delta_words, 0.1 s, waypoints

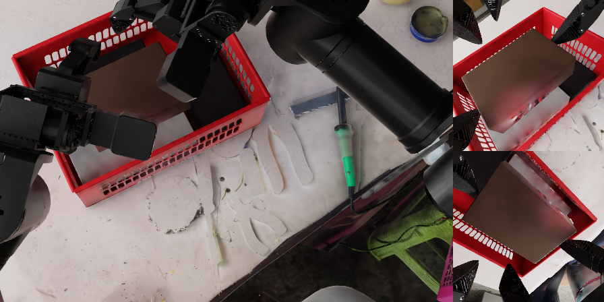R -118 869 425, -53 84 9, -79 -53 31, 92. L -196 871 365, 6 87 50, -27 49 -83, 92. Camera 1063, 0 95 30, 100 0 0

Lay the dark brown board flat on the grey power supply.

R left 11 down 37 near 9 ccw 1 tipleft 1 L right 11 down 37 away 4 tipaway 1 cw 2 tipright 1
